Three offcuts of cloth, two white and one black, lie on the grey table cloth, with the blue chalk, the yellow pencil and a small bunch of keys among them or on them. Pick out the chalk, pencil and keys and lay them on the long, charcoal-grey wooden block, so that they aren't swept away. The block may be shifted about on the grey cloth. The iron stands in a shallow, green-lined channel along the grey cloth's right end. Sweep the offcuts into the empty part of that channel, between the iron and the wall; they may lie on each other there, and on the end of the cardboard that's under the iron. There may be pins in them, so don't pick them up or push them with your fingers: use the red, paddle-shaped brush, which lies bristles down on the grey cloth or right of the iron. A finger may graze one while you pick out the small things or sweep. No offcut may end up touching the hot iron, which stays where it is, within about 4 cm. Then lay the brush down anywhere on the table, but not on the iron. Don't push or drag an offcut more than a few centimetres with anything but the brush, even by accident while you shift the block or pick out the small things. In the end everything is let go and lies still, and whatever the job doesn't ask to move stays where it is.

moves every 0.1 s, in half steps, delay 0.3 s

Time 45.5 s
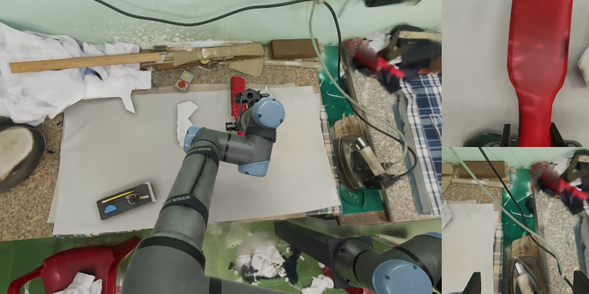C578 R632608286498587550600500505088 L523707311490598518599508512038

L616502495500492500490
L636500493500486500490
L654500494500480500490
L666500495500478502490
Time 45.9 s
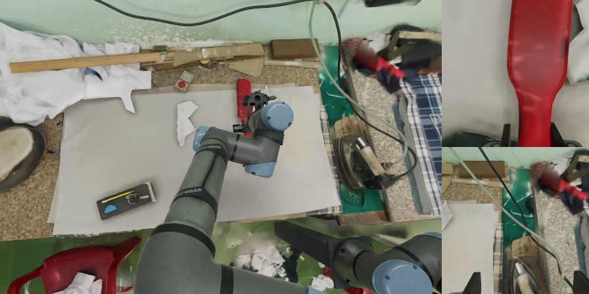C578 R632608286498587550600500505088 L531709311490598518599508512038

L675498500500478502490
L679498503500478502490
L679498507500482500490
L680500511500484500490
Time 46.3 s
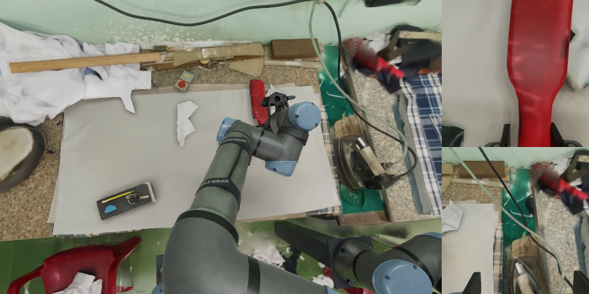C578 R632608286498587550600500505088 L548709310489598518598508519038

L680500517500490500490
L681500521500494500490
L681500525500500500490
L679498527500506500490
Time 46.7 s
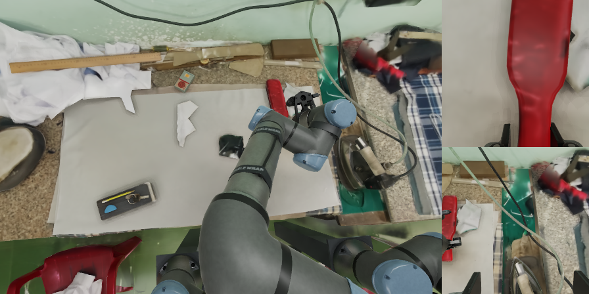C578 R632608286498587550600500505088 L570709311487598517596508527038

L675498528500510500490
L673498526500514500490
L649498522500514502490
L628500516500514502490
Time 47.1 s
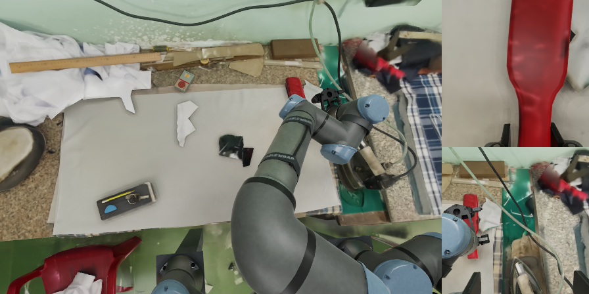C578 R632608286498587550600500505088 L592710314487598516596508528038

L587500510500510502490
L555500505500506500490
L530500503
L514500501
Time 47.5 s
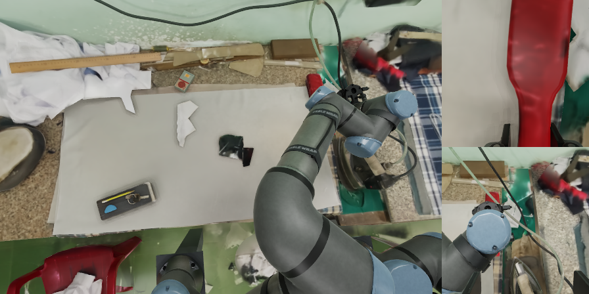C578 R632608286498587550600500505088 L610709318488598517597508522038

L508500499
L504498500
hold
hold
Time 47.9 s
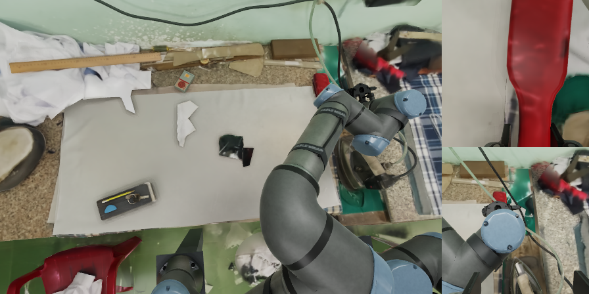C578 R632608286498587550600500505088 L615710318488598517598508521038

hold
hold
hold
L480488498
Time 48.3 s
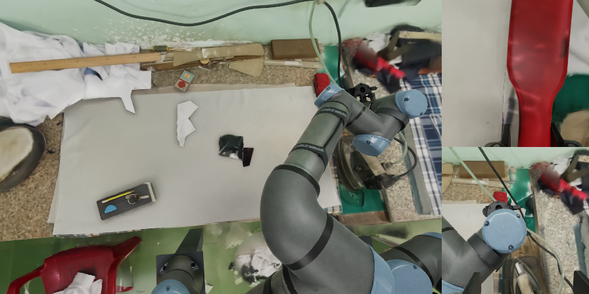C578 R632608286498587550600500505088 L615709318488598517598508520038

L459476494
L420454485
L390432480
L359432451502488500490
L338436423502478500490
L329452391502464500490
L325466368502456500490
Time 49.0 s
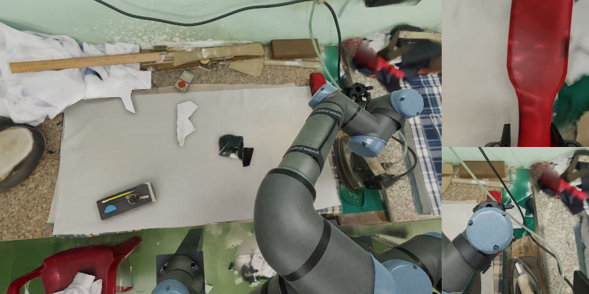C578 R632608286498587550600500505088 L607705316488598517598508520038

L326478354502450500490
L327486343502446500490
L326488339502444500490
L328490337502444502490
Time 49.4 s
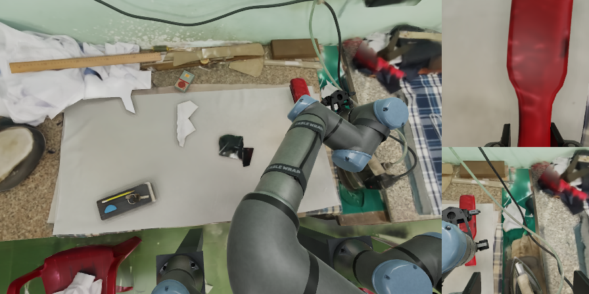C578 R632608286498587550600500505088 L588699305486598516594508532038

L328492337502444502490
L328492337502444502490
L328492337502444500490
L328492337502444500490
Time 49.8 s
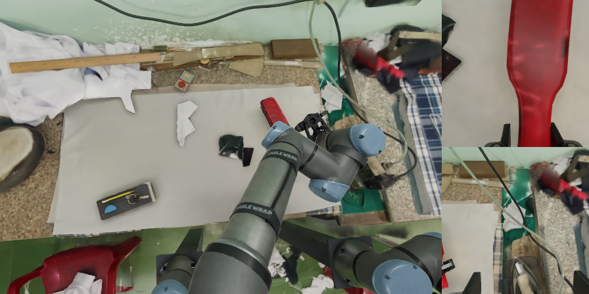C578 R632608286498587550600500505088 L567697286482598513584508553038

L339498348502446500490
L352504357502448500490
L387524390500462500490
L420542421500474500490
